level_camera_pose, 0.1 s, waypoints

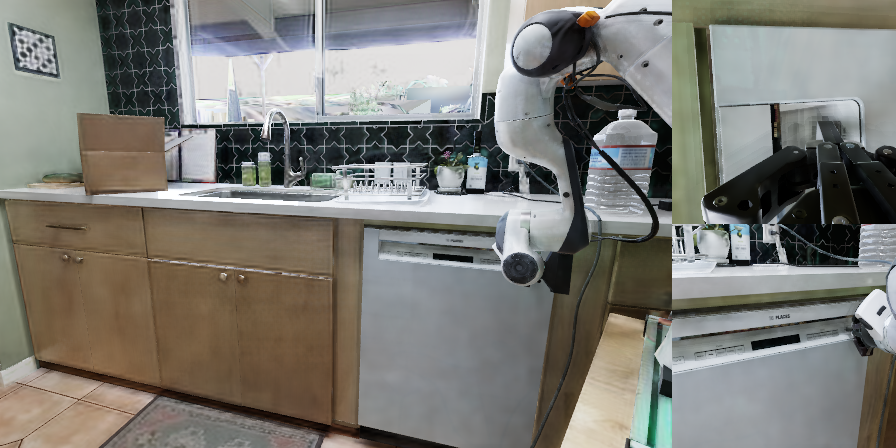R 587 327 985, 54 24 81, -12 97 -21, 0. Camera 181, 0 21 98, 100 -1 0
R647582496554524581488597479000

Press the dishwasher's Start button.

R647579486555528579483596478040
